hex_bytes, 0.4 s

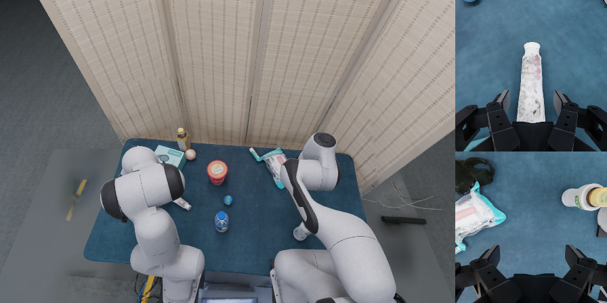R 305 944 418, -1 100 0, -3 -1 -100, 85. L -280 1185 458, 43 86 -29, -55 0 -83, 58. Camera 1253, 1 85 52, 100 -1 0

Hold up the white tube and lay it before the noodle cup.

8008008008008008000027F480180180080080052B
